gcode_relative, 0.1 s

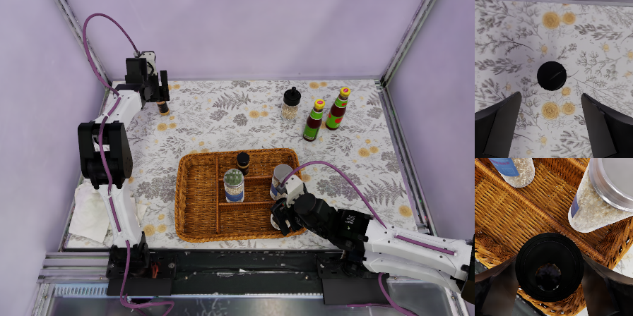R 144 -113 89, 60 53 -61, 66 -76 -1, 66. L 567 316 134, 77 2 -64, 3 -100 1, 73. Camera -183 2 953, 51 2 -86, 0 -100 -2

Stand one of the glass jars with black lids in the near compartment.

T1 G91 G1 X0.2 Y0.2 Z0.9 A0.1 B-0.1 C0.0 S30.8
T2 G91 G1 X0.0 Y0.0 Z0.0 A0.0 B0.0 C0.0 S72.9
